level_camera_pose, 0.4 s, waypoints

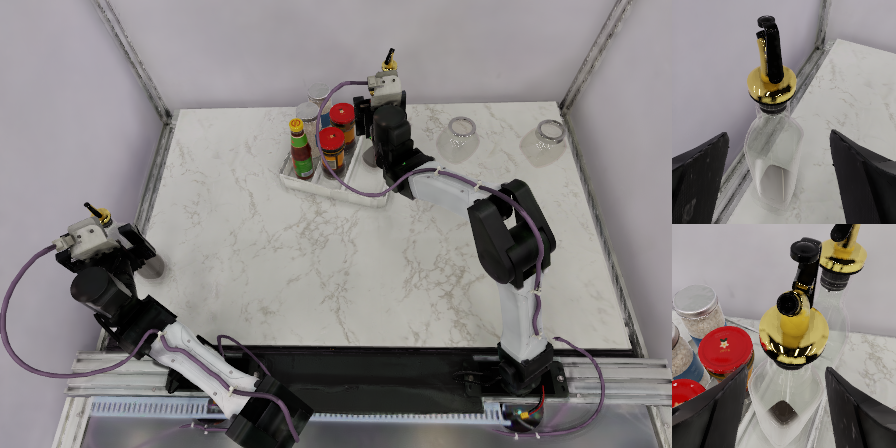R 54 731 718, -9 8 99, 99 -5 9, 55. L -463 713 394, -44 3 90, 90 -2 44, 75. Camera 949, -5 87 50, 100 5 0
R514683430491508599599495509055 L384678348456503590590498544075

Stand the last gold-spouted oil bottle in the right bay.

R514675422491504600600498509056 L379678356454500589589500546076
